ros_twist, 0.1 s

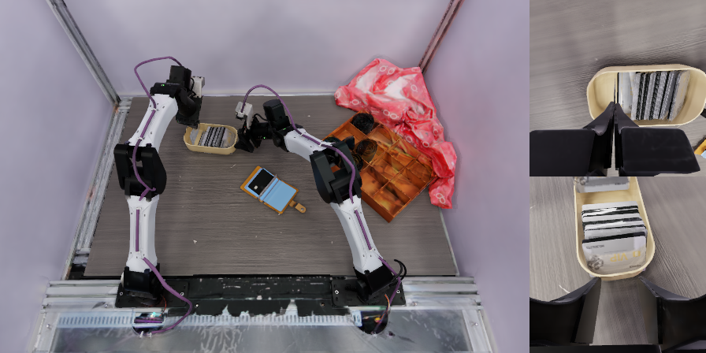R 511 72 43, 24 89 -40, 96 -27 -1, 50. L 549 223 84, 45 -10 -89, -19 -98 1, 1. Camera -158 -29 966, 49 1 -87, -1 -100 -2

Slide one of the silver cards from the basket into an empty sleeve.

right_twist: {linear: {x: 0.000, y: 0.000, z: 0.000}, angular: {x: 0.00, y: 0.00, z: 0.00}}
right_gripper: {position: 0.050}
left_twist: {linear: {x: -0.028, y: 0.000, z: 0.053}, angular: {x: -0.03, y: -0.20, z: 0.00}}
left_gripper: {position: 0.000}
